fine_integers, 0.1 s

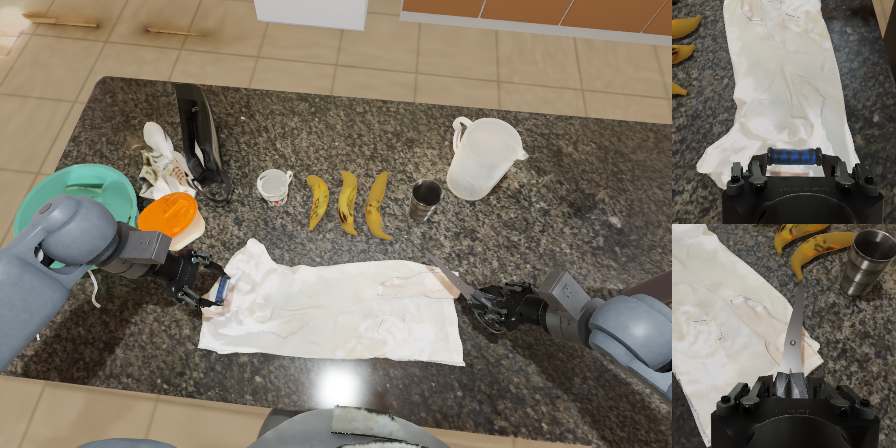R 345 -232 97, 32 41 -85, 83 -56 4, 37. L 302 280 116, 0 -45 -89, -100 5 -2, 58. Camera 122 31 886, 41 4 -91, 11 -99 0
34521,-23183,9711,-24982,-13373,-7262,3661,30179,27982,11627,19163,-20178,4783,5837

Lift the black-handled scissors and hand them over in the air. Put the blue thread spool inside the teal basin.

36243,-16415,10598,-23501,-14642,-7679,0,31357,34337,12556,20534,-19207,5407,1730
